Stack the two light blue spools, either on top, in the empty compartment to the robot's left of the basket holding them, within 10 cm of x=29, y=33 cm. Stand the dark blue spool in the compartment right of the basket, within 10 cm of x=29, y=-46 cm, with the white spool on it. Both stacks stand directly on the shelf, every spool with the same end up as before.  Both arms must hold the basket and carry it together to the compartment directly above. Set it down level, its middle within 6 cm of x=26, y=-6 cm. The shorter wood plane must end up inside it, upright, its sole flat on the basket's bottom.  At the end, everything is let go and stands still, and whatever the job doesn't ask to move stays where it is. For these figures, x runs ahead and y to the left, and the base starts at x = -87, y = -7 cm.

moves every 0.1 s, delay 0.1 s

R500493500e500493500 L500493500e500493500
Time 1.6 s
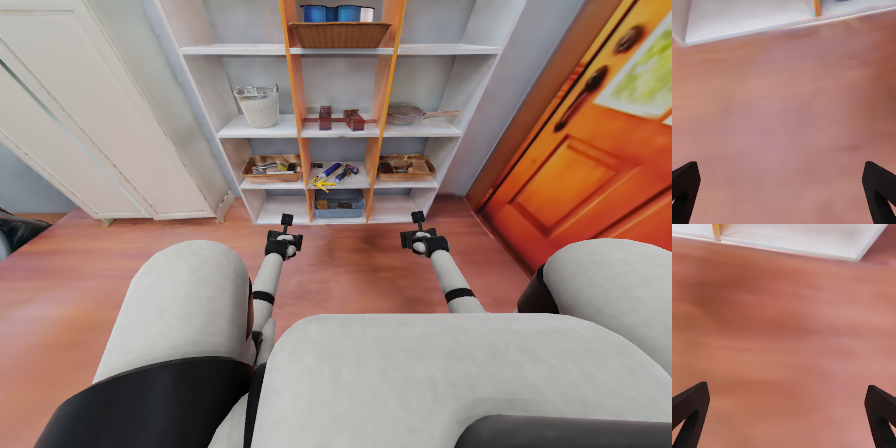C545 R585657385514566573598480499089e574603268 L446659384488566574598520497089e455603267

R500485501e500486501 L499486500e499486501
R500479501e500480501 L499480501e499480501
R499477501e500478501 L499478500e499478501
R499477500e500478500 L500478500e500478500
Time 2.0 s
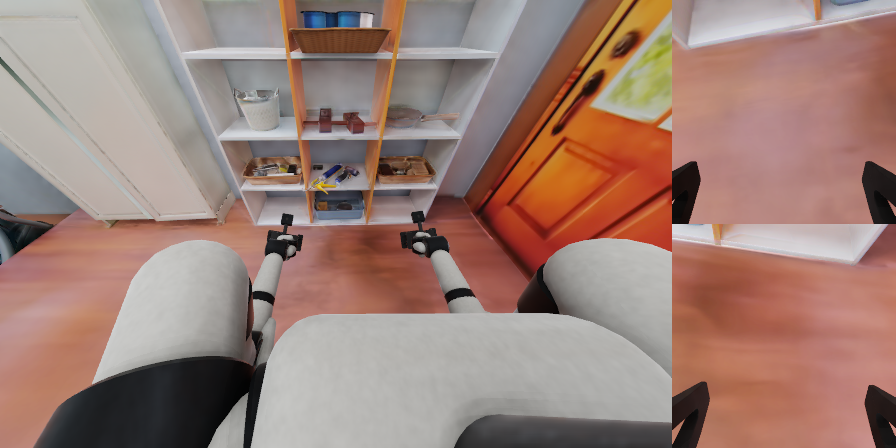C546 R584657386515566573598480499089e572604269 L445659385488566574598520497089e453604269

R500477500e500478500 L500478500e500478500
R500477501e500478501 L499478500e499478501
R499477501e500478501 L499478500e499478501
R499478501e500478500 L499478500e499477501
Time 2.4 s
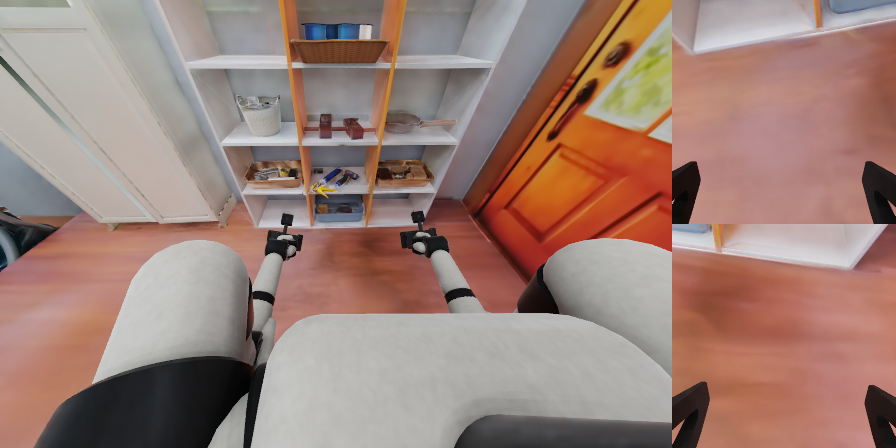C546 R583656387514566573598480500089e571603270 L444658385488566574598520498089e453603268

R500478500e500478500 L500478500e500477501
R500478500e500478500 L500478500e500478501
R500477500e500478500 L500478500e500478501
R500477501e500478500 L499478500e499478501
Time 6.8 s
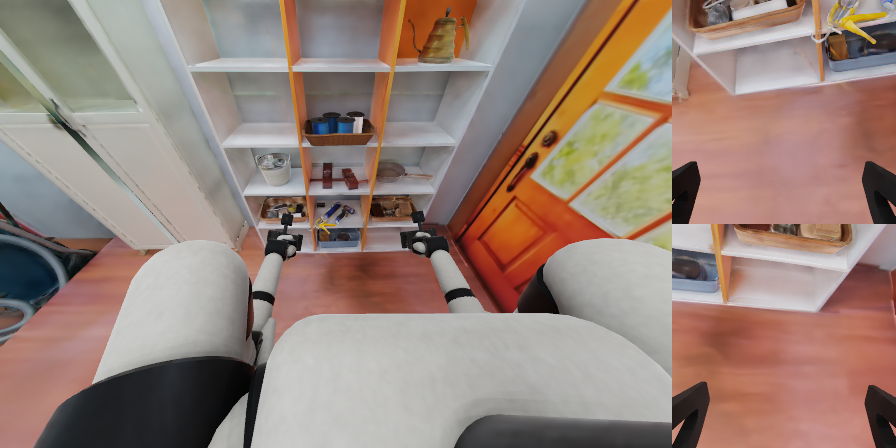C546 R588658383514566573598480500089e577605266 L449660380487566574598521498089e458605264

R499477501e500478501 L500478500e499478501
R500478500e500478500 L500478500e499478500
R500478500e500478500 L499478500e500477501
R500477500e500478500 L499478500e500477501
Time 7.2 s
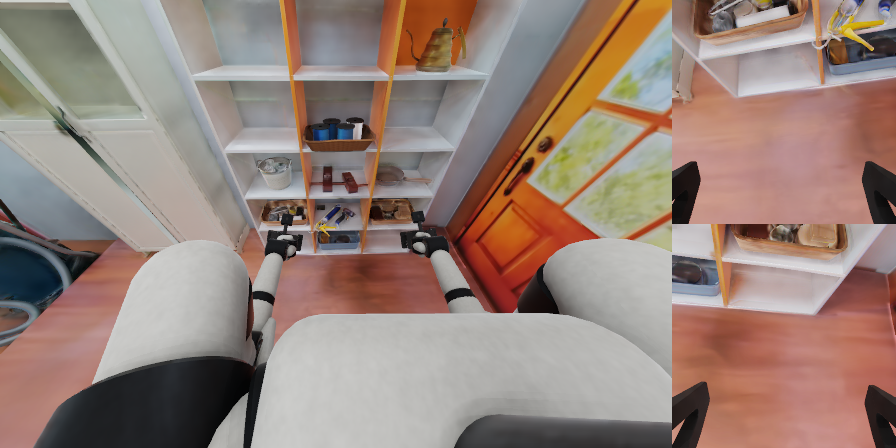C547 R583656383514566573598480500089e572603266 L444658381488566574598521498089e453603264

R500483501e500484500 L499484500e499483501
R500491500e500491501 L499491500e499491501
R500496500e500496500 L500497500e500496501
R500497500e500498500 Le500498501
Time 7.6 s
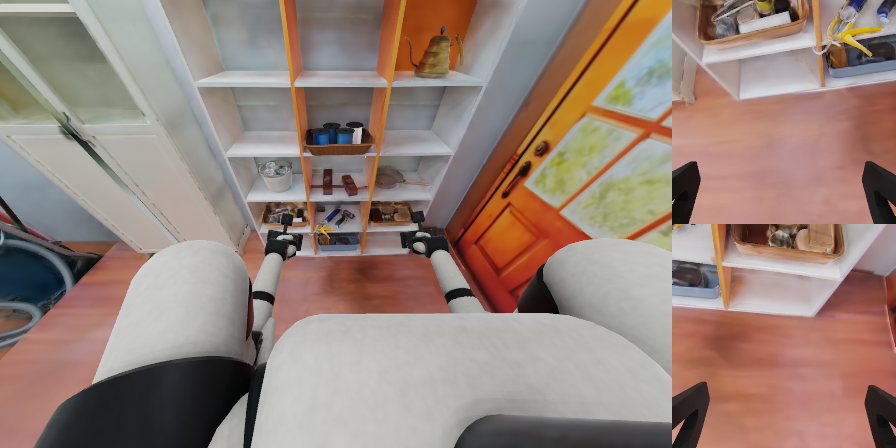C545 R588657389514566573598480500089e577604272 L449659387487566574598521498089e458604270

R500497501e500498501 Le500498501
R500498501e500498501 Le500498501
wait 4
R498488497501497502500 L506489498501500499500
R496477495503494503500 L512480497
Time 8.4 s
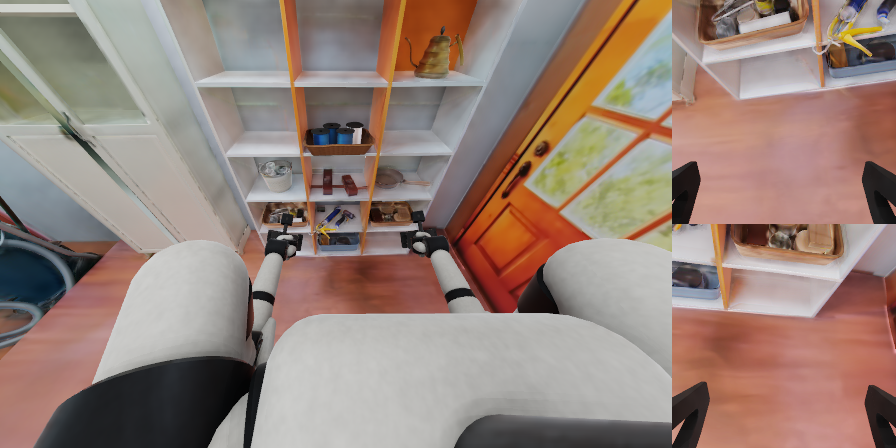C545 R588655389513566574598480501089e579604270 L449657387488566574598520498089e458604269

R492460492505489505500 L521462497504500497500
R492455485505487506500 L528458492504501496500
R492446483506485506500 L533451490504501495500
R490444482506484507500 L533449489504501495500e520508489
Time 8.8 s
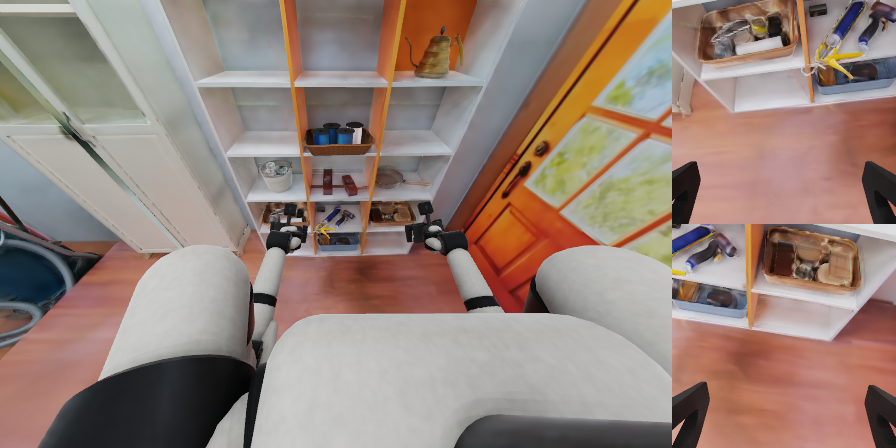C545 R584636385494560580598488516089e586603263 L459640385491562578599516499089e461606266

R489442482507483507500 L535446490505501495500e526508493
R488442482507483507500 L538446491505501494500
R487442482506483507500 L537446491504501494500
R486442482506483508500 L533444492505500495500
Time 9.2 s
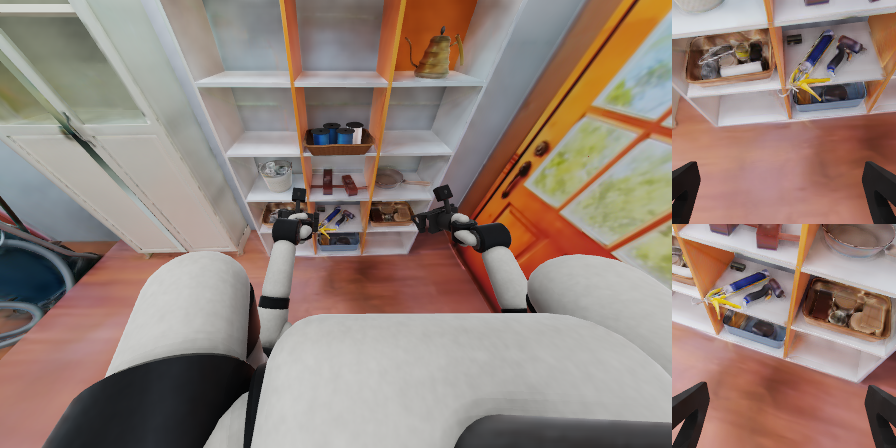C545 R580610379469549582593495538089e595600256 L473618381496558581600510498089e469608265

R488447484506485507500 L534443493505500495500
R489453486506487506500 L534442493505500495500e532497514
R491467489504490504500 L531443495506500495500e533495515
R493477492502493503500 L529449496506500495500
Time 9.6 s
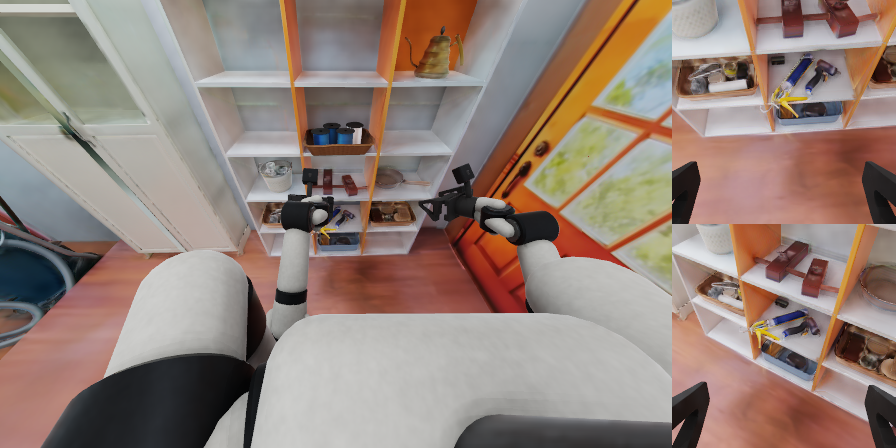C545 R577591374452539579585498553089e599598254 L486597377500553585600503498089e477607269

R495489496501496502500e508493499 L519464497504500497500
R498494498e508493498 L512473498503500498500
L504486499
R502500500 L502492500e509498502
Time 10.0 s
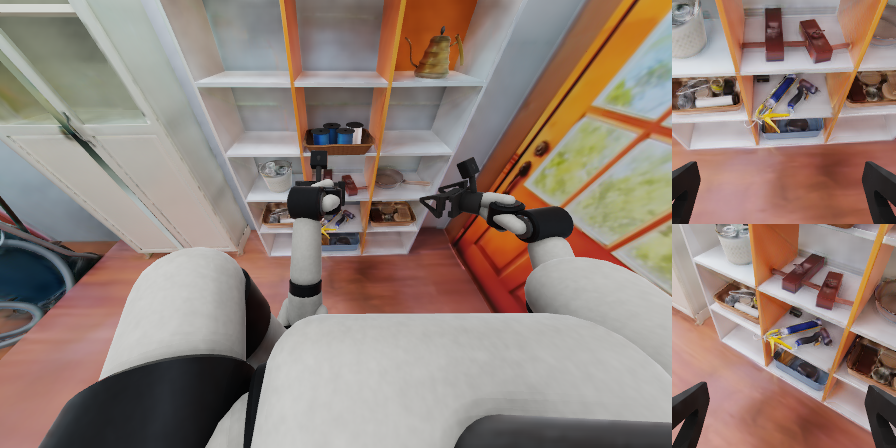C545 R575588373448537577583500556089e601596253 L493587376503550586600499497089e484606272

L498496500e507499500
L502497500
hold
hold
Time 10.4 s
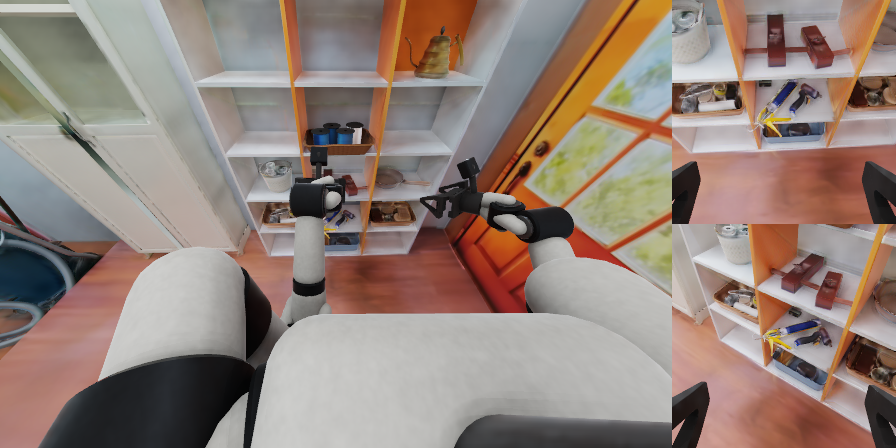C545 R575588372448537577583500556089e601596254 L492585377501549587600500498089e485606273

hold
B505500500
B510501500
B515501500
B518502500
B519502500
B519503500
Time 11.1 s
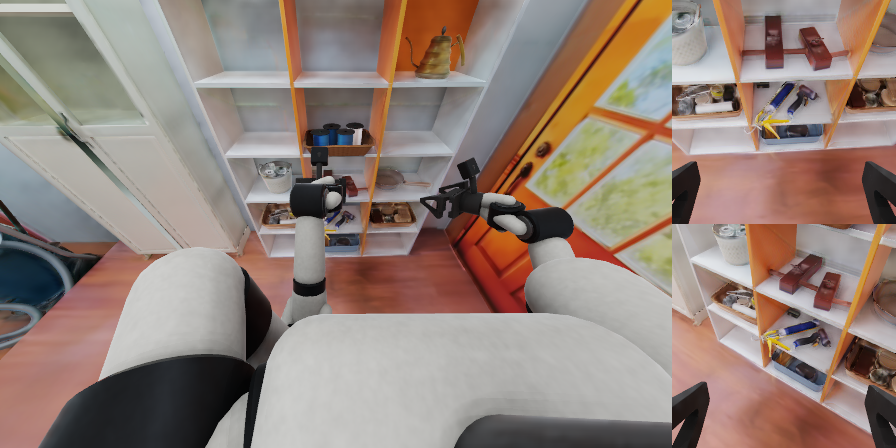C546 R573589369449537577583500555089e597597249 L490586374503549587600500496089e482606271

B519503500
B519503500
B519502501
B519502501
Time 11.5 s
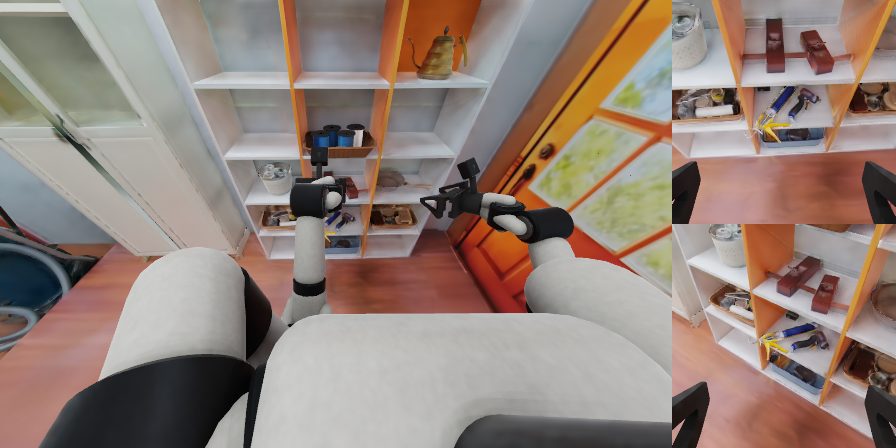C545 R576585369449537577583500555089e601592249 L494582374503549587600500496089e485602271

B519502500
B519503500
B519503501
B519503501
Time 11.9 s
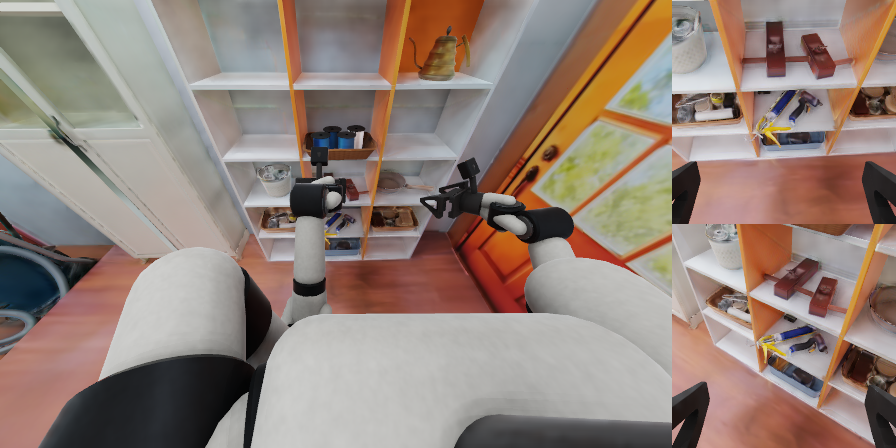C546 R574589368448537577583500556089e601597249 L492586372502549587600500498089e485606269

B519503501
B519503501
B519503501
B519502500
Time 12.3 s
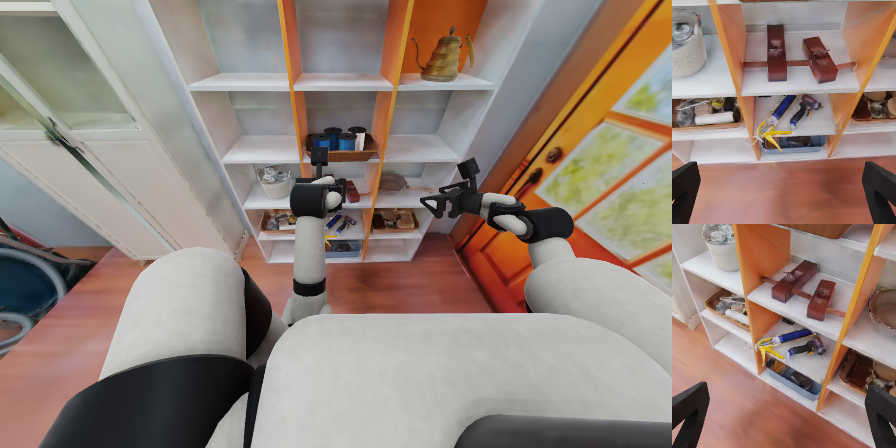C545 R572588369449537577583500555089e597595249 L489585374503549587600500497089e481605270

B519502500
B519502501
B519503501
B519503501
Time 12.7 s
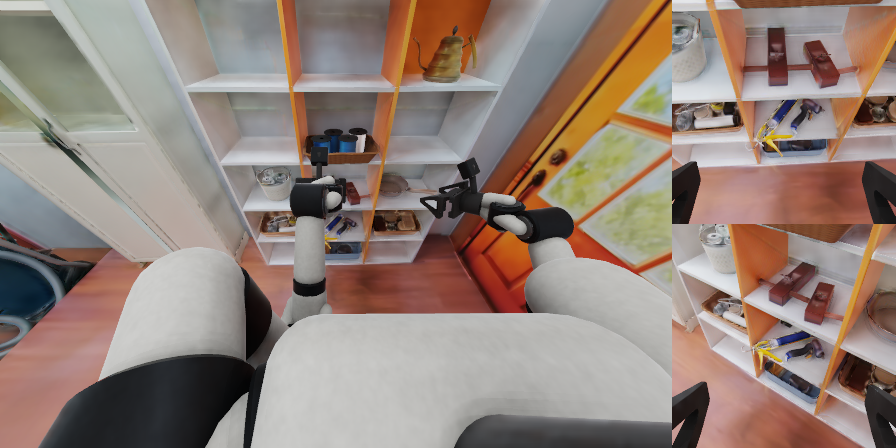C546 R573588368448537577583500556089e600596249 L491585372502549587600500498089e484605269

B519503501
B519503500
B519503500
B519502501
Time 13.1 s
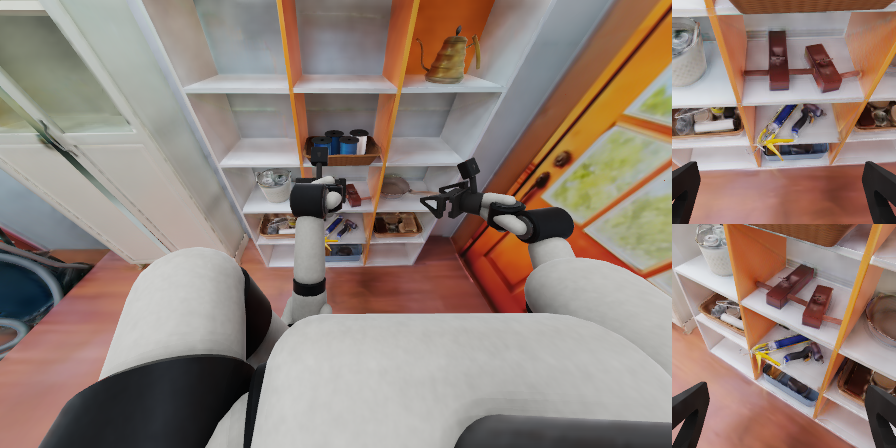C546 R575587371449537578584500555089e599595251 L492584376503549587600500496089e483604273

B519502501
B519502501
B519503501
B519503500
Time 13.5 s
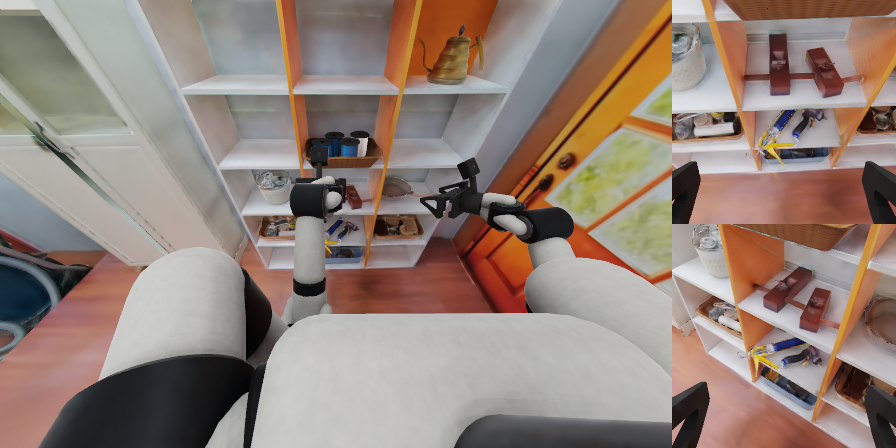C546 R574588366449537577583500555089e599595247 L492585371503549587600500497089e484605268

B519503500
B519503501
B519503501
B519503500
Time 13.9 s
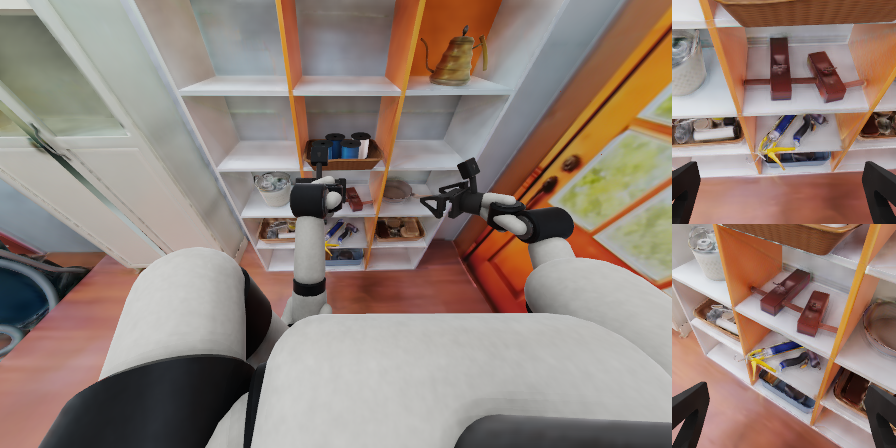C546 R568591370448537577583500556089e594598251 L485588374502549587600500498089e478608271

B519502501
B519502501
B519502501
B519503501
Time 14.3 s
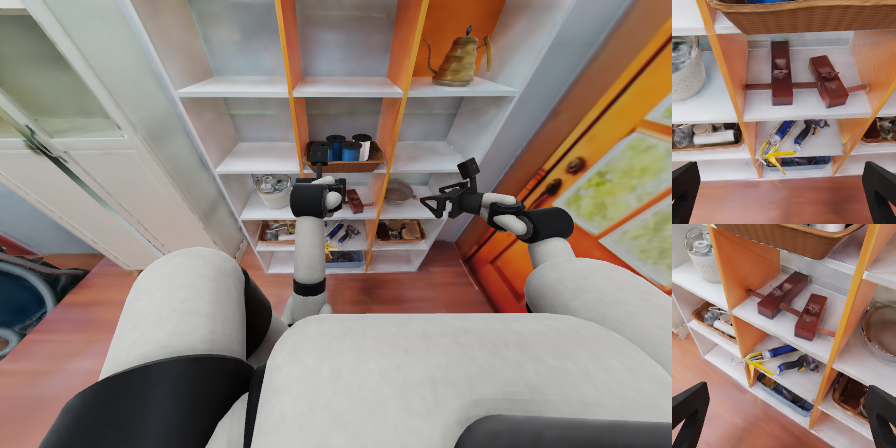C545 R576590367449537577583500555089e601597247 L494587372503549587600500497089e486607268

B519503500
B519503500
B519503501
B519503501
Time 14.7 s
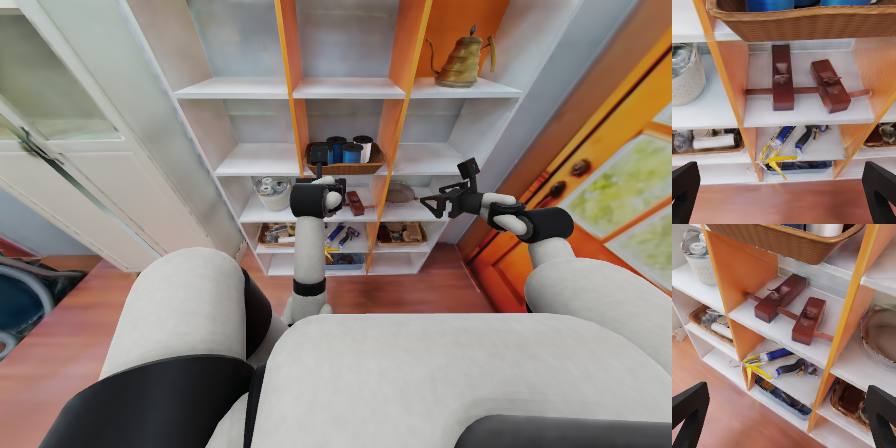C547 R570588366449537577583500555089e595596247 L488585371503549587600500497089e479605268

B519503501
B519502501
B519502501
B519502500
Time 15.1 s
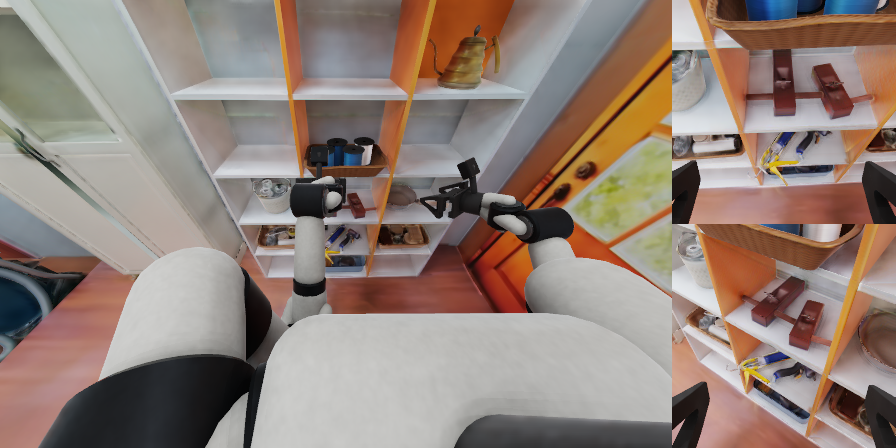C544 R574586373448537577583500556089e600594253 L492584377502549587600500497089e484604274

B519503500
B519503501
B519503501
B519503501
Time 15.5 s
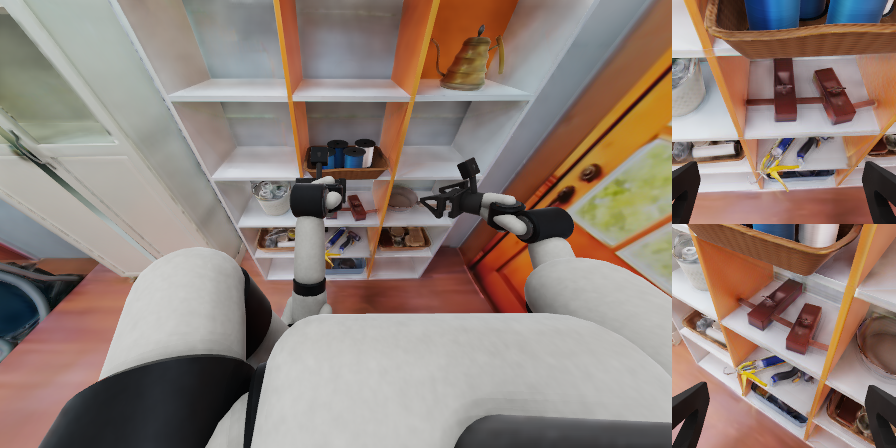C546 R571589365448537577583500556089e597597246 L488586370502549587600500497089e481606266

B519502500
B519502500
B519502501
B519503501
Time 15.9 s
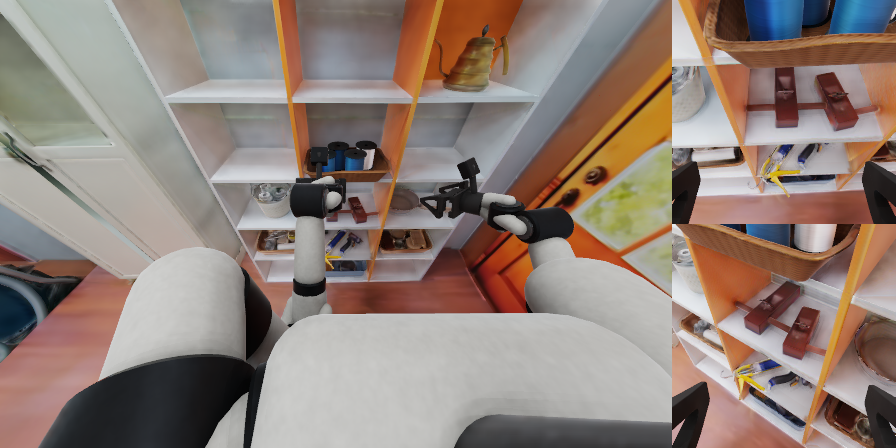C546 R573589370448537577583500556089e599596250 L490586374502549587600500498089e483606271

B519503501
B519503500
B519503500
B519503501
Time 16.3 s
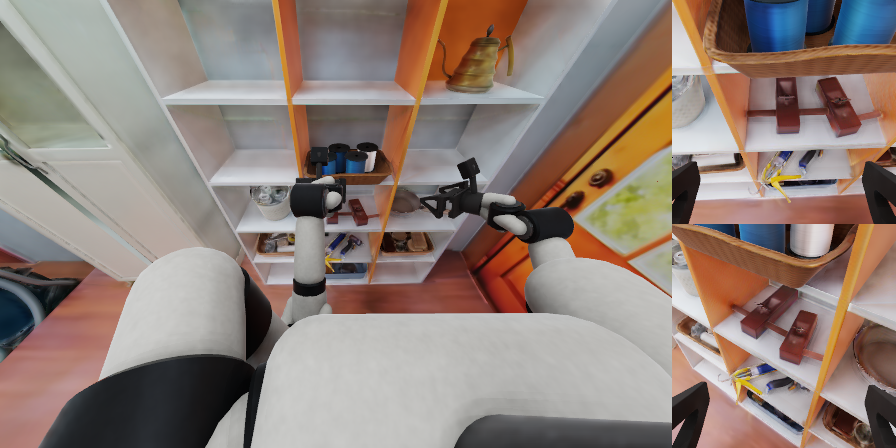C546 R572589369448537577583500556089e599597250 L490586373502549587600500498089e483606270

B519503501
B519503501
B519502501
B519502501
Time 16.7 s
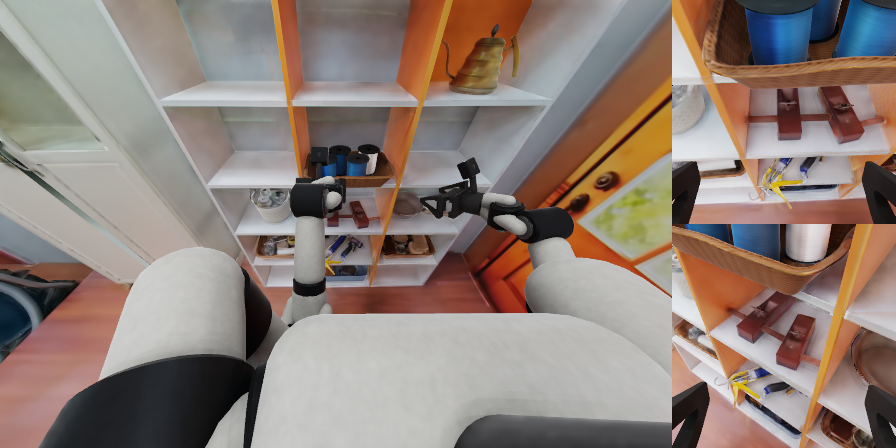C546 R573591369448537577582500557089e600598250 L491588373501549587600500498089e484608269

B519502501
B519503500
B519503500
B519503501
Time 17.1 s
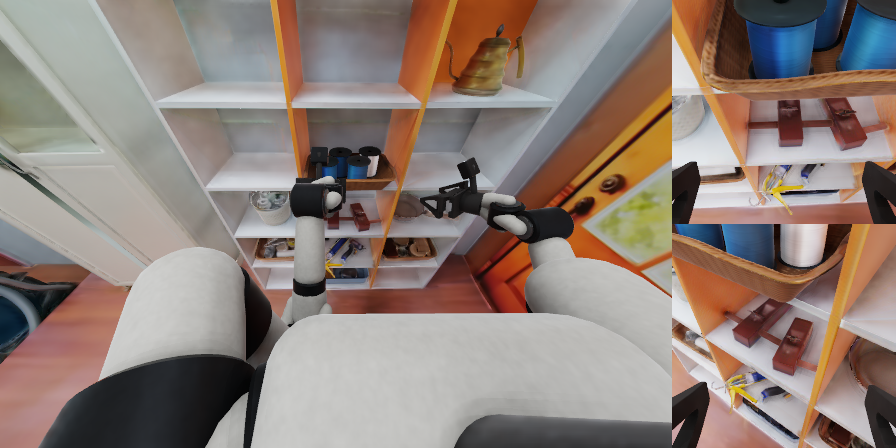C546 R573586368448537577583500556089e599593248 L490583373502549587600500497089e483603269

B519503501
B519502501
B519502501
B519502500
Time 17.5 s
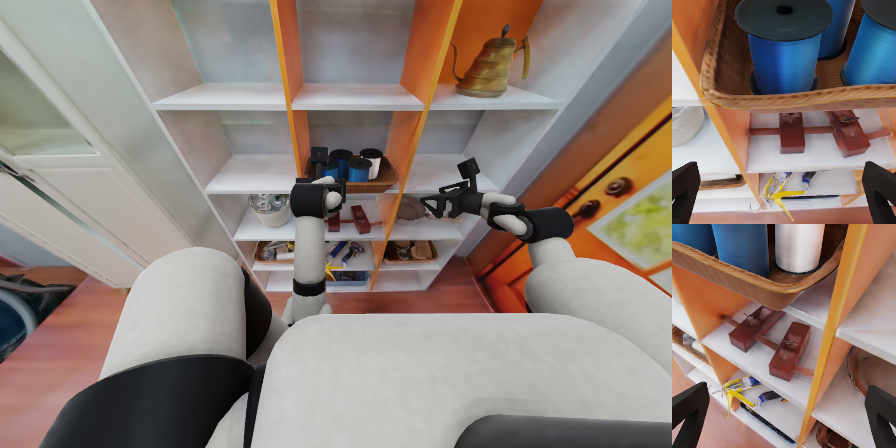C546 R572590368449537577583500555089e597597248 L490587373503549587600500497089e482607269

B519503500
B519503501
B519503501
B519503501
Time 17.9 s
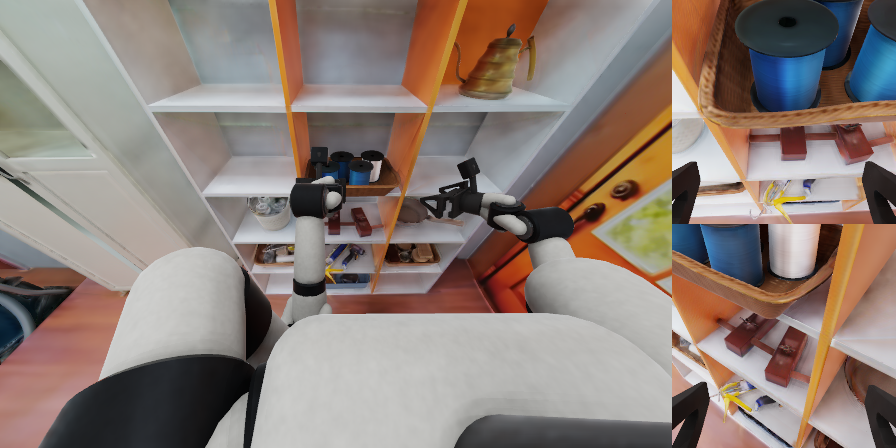C545 R574591374447537576582500557089e601599255 L492588378501549587600500499089e485608274

B519503500
B519503500
B514502501
B509501501
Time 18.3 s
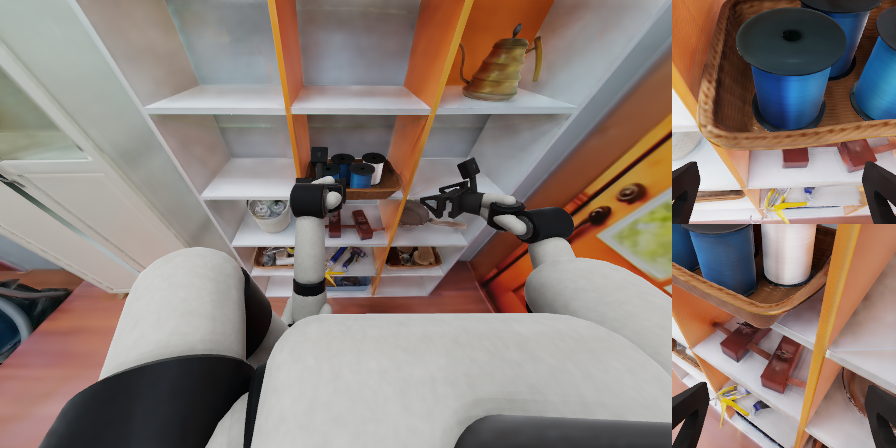C546 R572588369448537577583500556089e599596249 L489585373502549587600500498089e483606269

hold
hold
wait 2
L503501511499499500500
L506503522499497500500
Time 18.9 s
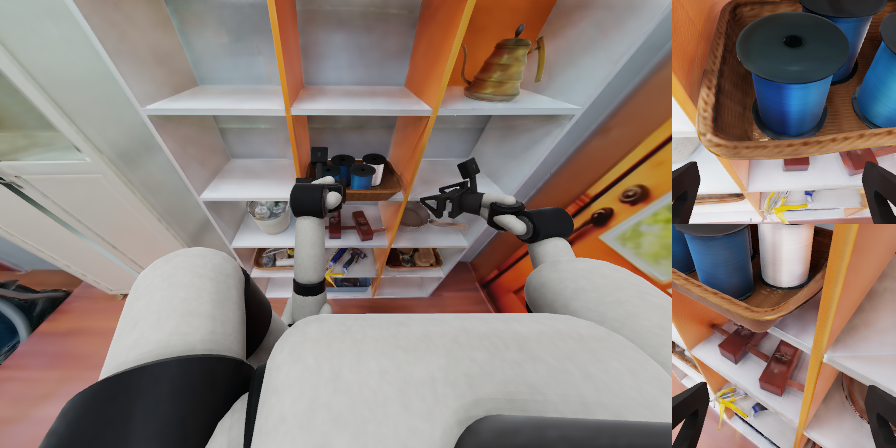C546 R572588368448537577583500556089e599596248 L490586372502550586600499498089e484605270

L508507537499497500500
L505506547501496501500
L502508544501497501500e519485521
L501507536e517487516
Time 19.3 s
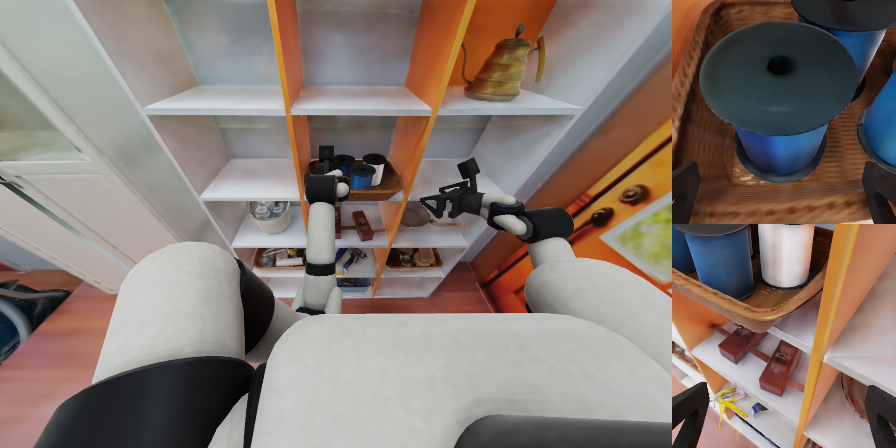C546 R572588368448537577583500556089e599596248 L493591386499552586600501501089e488601275

L499505528
L500504523
L499501517502500500500
L500500514
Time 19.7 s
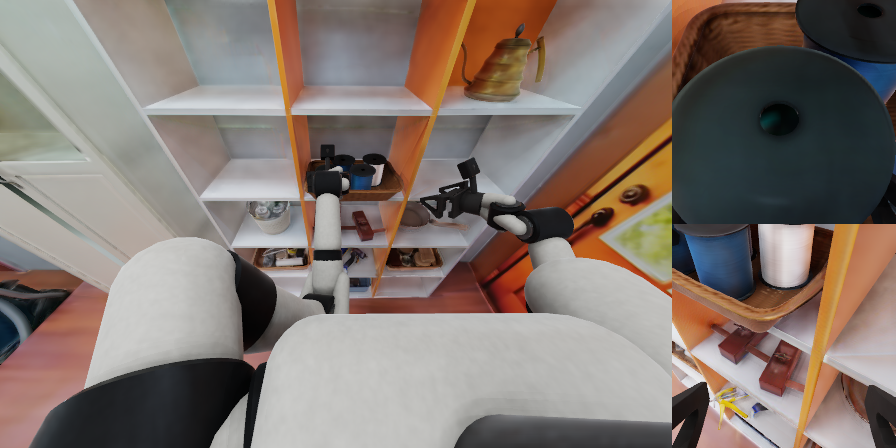C546 R572588368448537577583500556089e599596248 L493595397498551586600500502089e492598280

L500500510
L500500508
L499500504500500500471
L499500502500500500471
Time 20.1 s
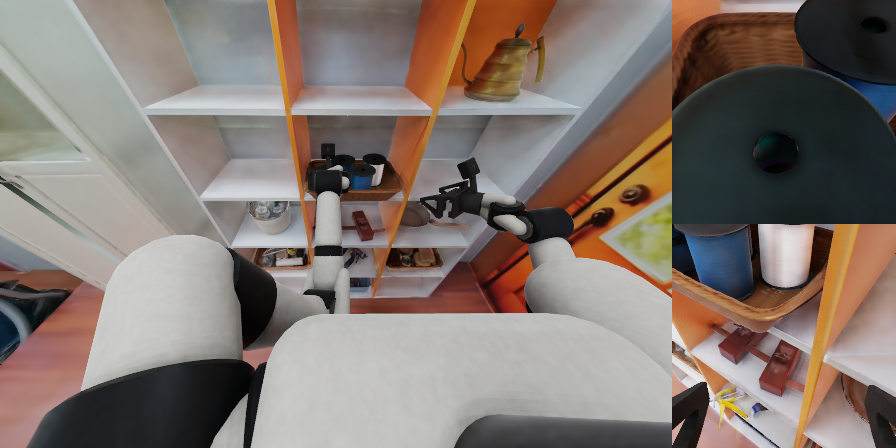C546 R572588368448537577583500556089e599596248 L493595400498550587600501502079e493596282

L499500501500500500482e504499499
L499499501500500500485e505499499
L499497501501500499485
L500498501501500499485
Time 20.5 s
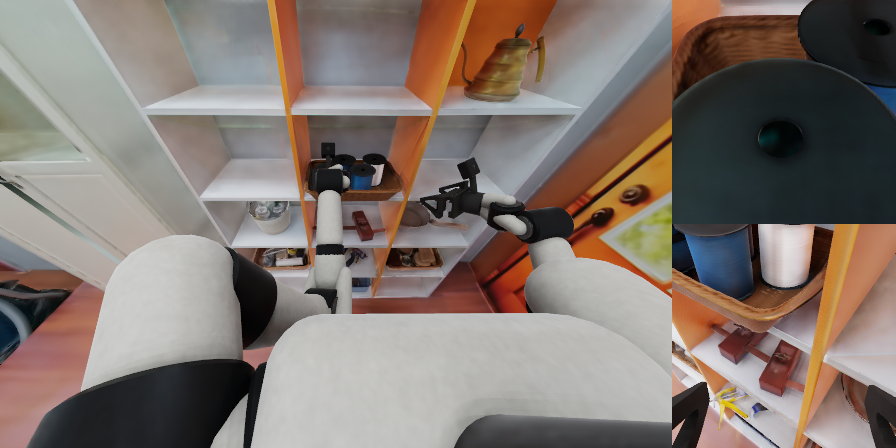C546 R572588368448537577583500556089e599596248 L493595401498550587600501502076e493596282

hold
hold
hold
hold
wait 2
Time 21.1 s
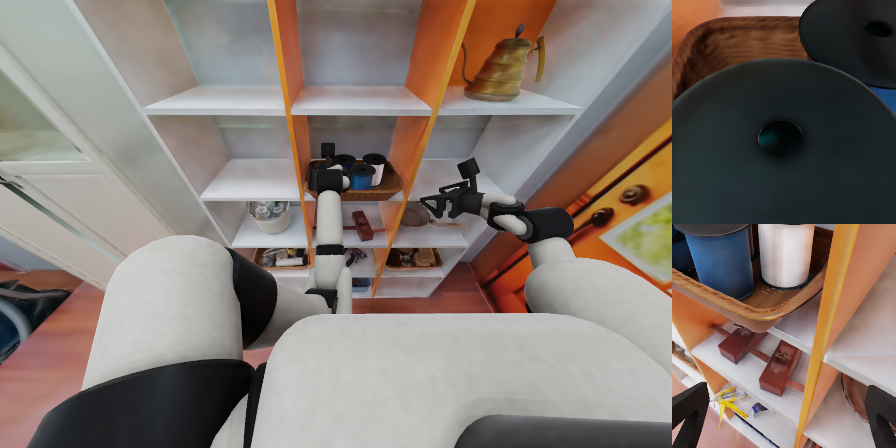C546 R572588368448537577583500556089e599596248 L493595401498550587600500502076e494596282

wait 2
L499490499
L499481497
L499470495
L500460496
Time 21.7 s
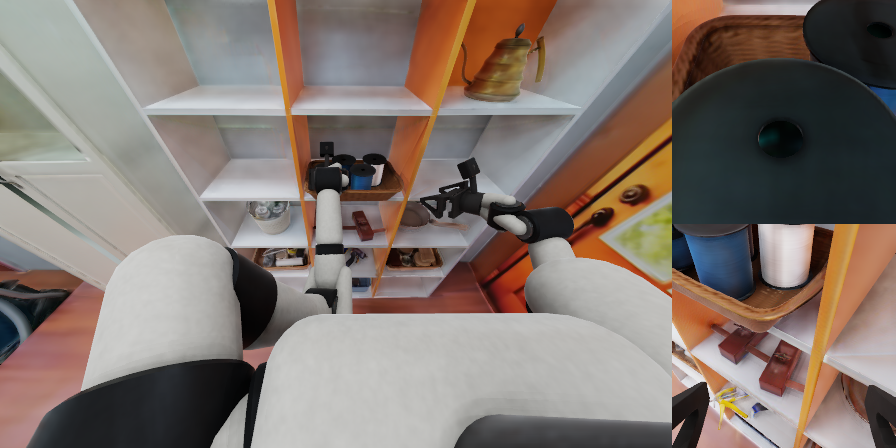C546 R572588368448537577583500556089e599596248 L492593400498551586600500502076e494595283

L503459496502502500490
L502465494501503501490
L499479491500508501490
L498488490500513501490
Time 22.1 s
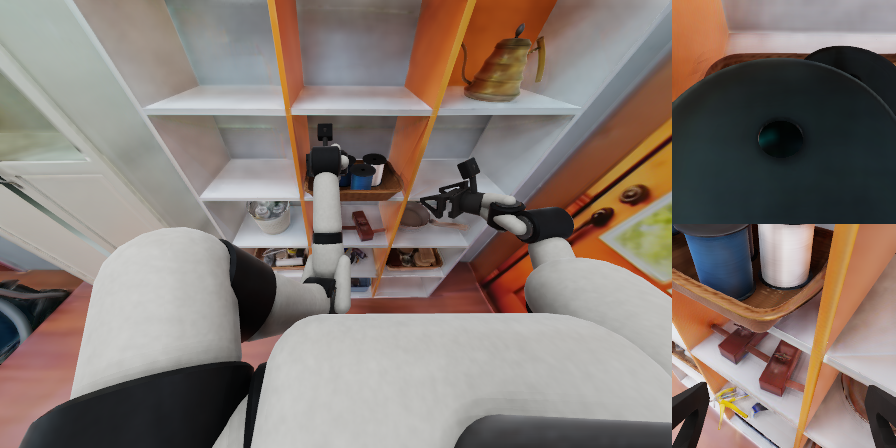C546 R572588368448537577583500556089e599596248 L492578397503550587600499497076e489593287

L496496487500517501490
L493499485500519502490
L492499483500520502490
L493499484500519502490
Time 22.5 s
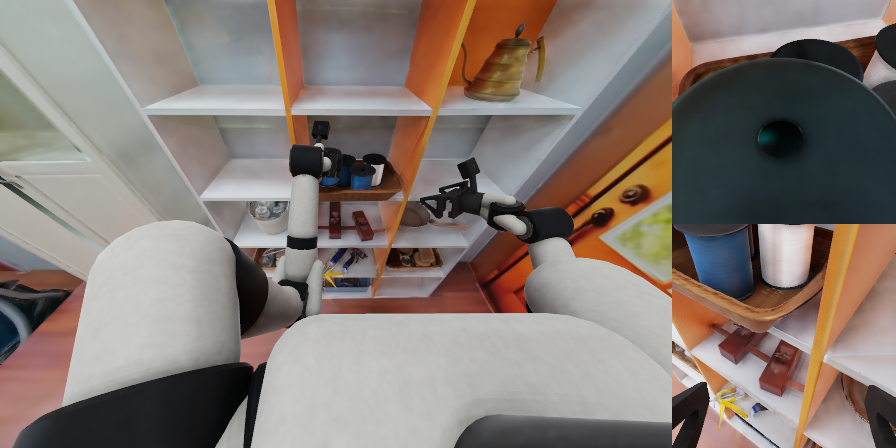C546 R572588368448537577583500556089e599596248 L492578392524549584596498474076e476595286

L489498484500517502490
L486497484500517502490
L475495481500511502490
L468496479500505502490
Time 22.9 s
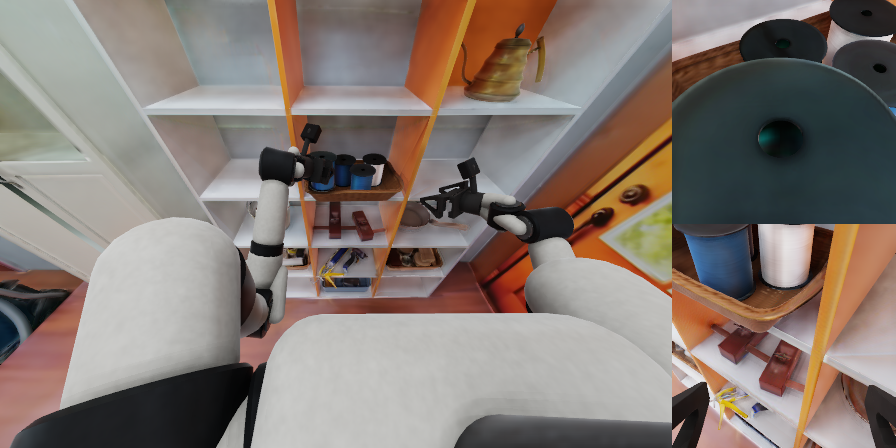C546 R572588368448537577583500556089e599596248 L486577385544549575587499450076e457595281

L464498478500503501490
L463503479499504501490
L460506487499501501490
L460505494499499501490
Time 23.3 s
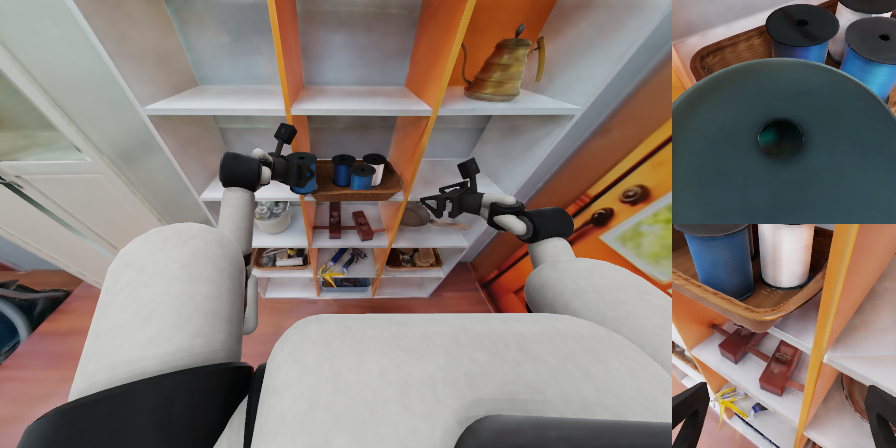C546 R572588368448537577583500556089e599596248 L470575378545549575585500448076e447595275

L462507505499493501490e487496493
L461510514499487501490e495497499
L460512524499484501490
L457511529500484500490
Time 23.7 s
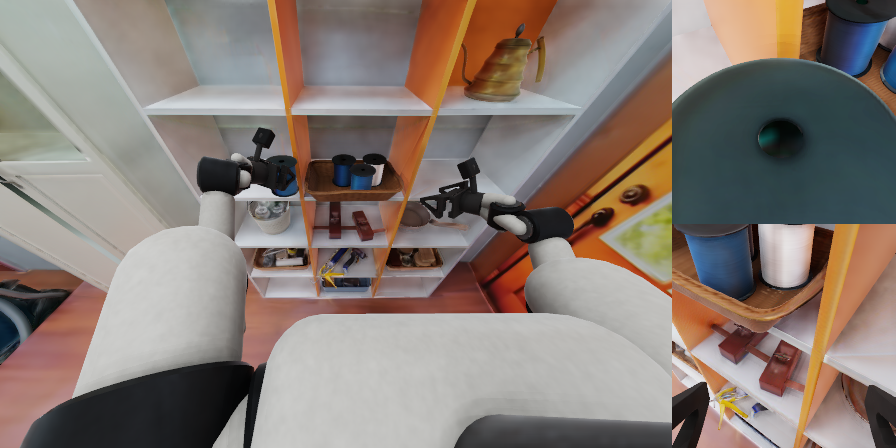C546 R572588368448537577583500556089e599596248 L457579381537550578591500458076e444594273

L454508538501481500490
L451506544501479501490
L455503550501479501490
L458500553501480500490
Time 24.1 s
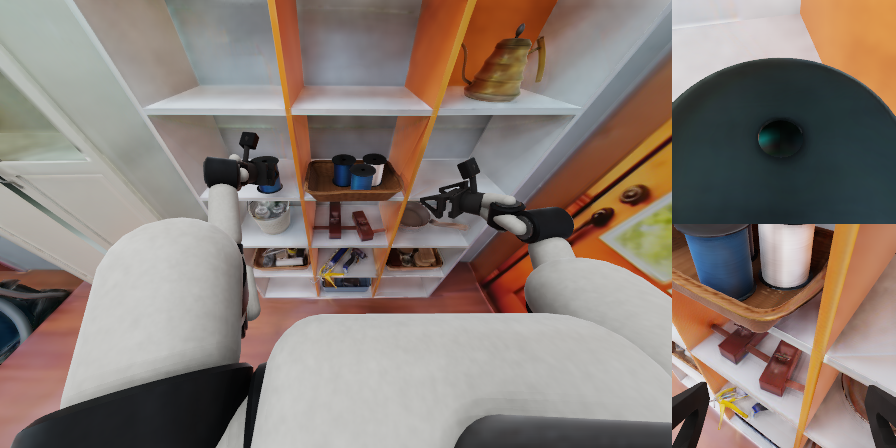C546 R572588368448537577583500556089e599596248 L436587398512551585599500486076e451590283

L464497550502481500490
L468494546502483501490
L477497535501487501490
L483497527501489501490
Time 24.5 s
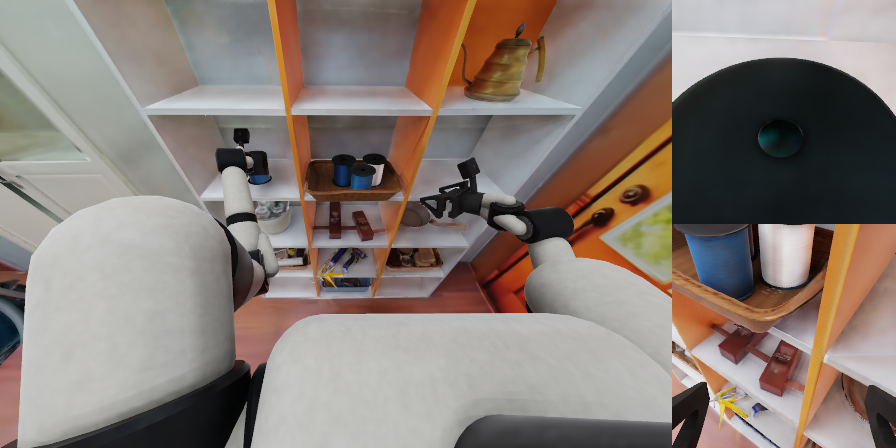C546 R572588368448537577583500556089e599596248 L423590414494551586600500508076e457581296

L489506516501493501490
L494515509
L495520503
L495520500
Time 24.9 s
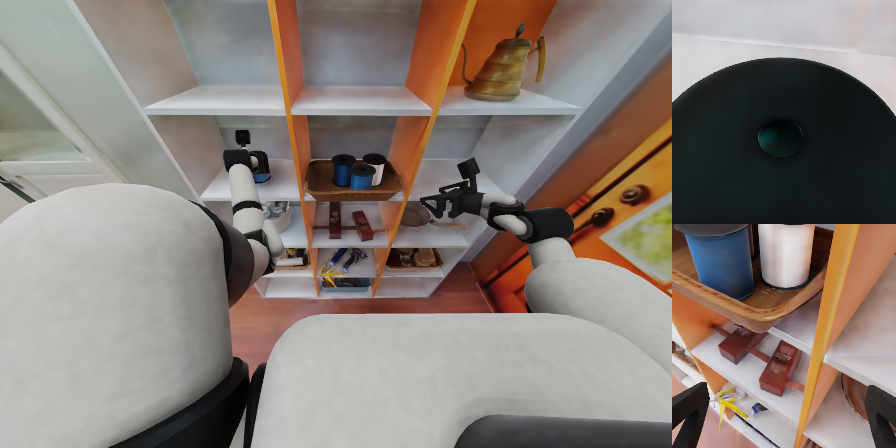C546 R572588368448537577583500556089e599596248 L420596420487551585599500515076e460574301

L497508500
L498504499
L498502498
L498502498
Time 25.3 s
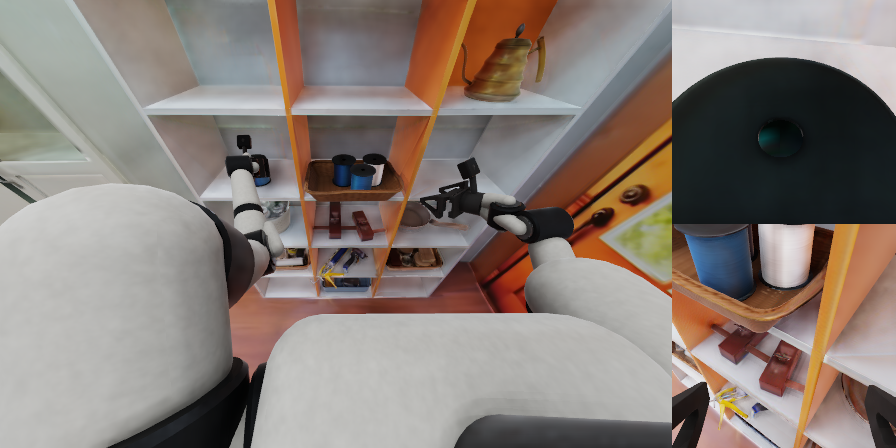C546 R572588368448537577583500556089e599596248 L420597421487549586599501515076e460575301

L498501499
hold
hold
hold
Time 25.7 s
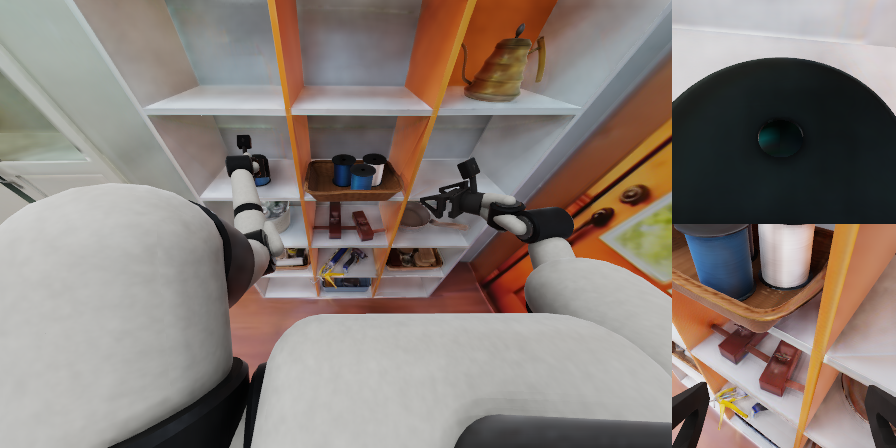C546 R572588368448537577583500556089e599596248 L419597421486549586599501515076e460574301

hold
L499500499500500500515
L499500499500500500515
L500498500500500500513
hold
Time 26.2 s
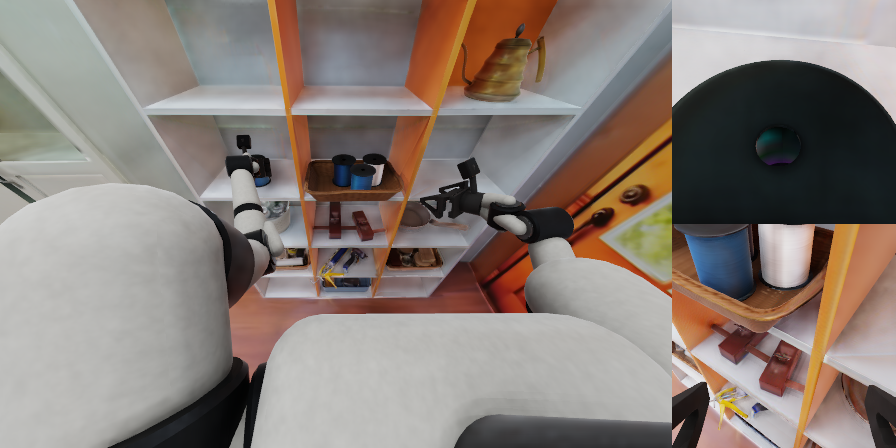C546 R572588368448537577583500556089e599596248 L419597421486549586599501516089e460575301

hold
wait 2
L501499492
L501498484
L503500475
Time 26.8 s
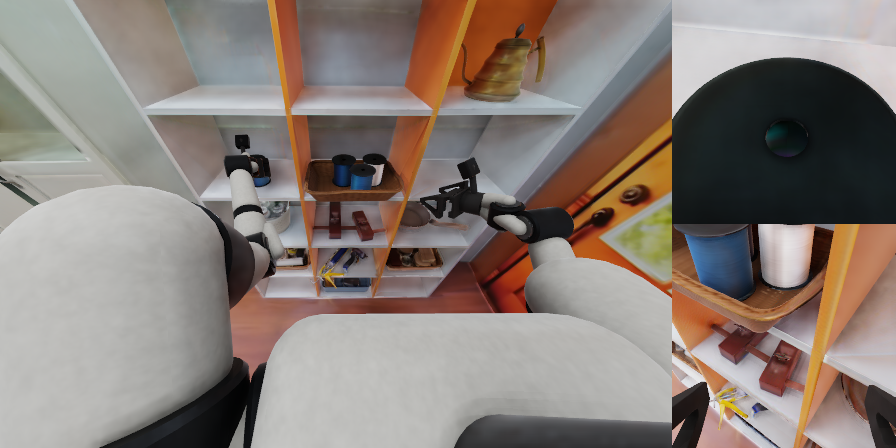C546 R572588368448537577583500556089e599596248 L418596419485549586599501517089e460577299

L508505471
L509505463
L511505458
L521503459500507499500
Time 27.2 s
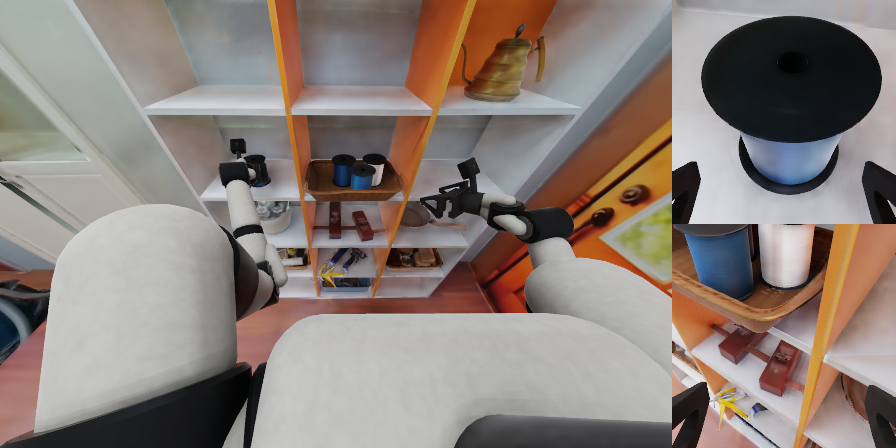C546 R572588368448537577583500556089e599596248 L420595404484549586598501518089e461590288

L530502463500512499500
L540497460501516500500
L546494456501517500500
L548496460501517500500
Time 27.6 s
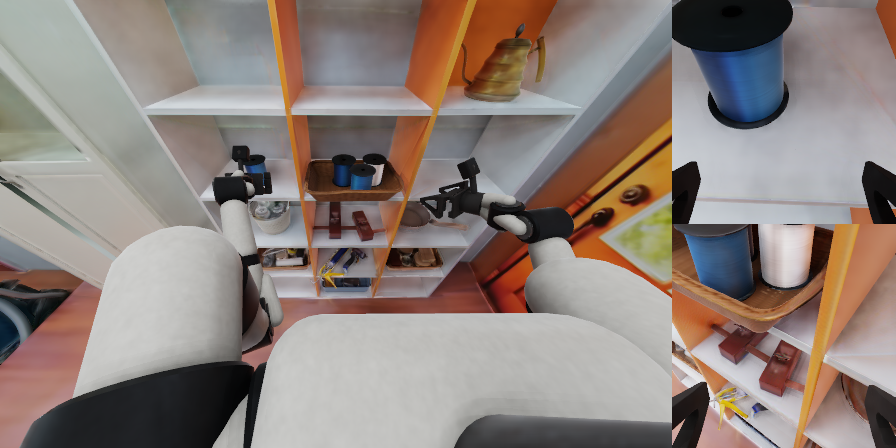C546 R572588368448537577583500556089e599596248 L435592388501547588600501499089e459600274

L546497468500516500500
L549497480500518499500
L553495490500520499500
L558494498500522500500
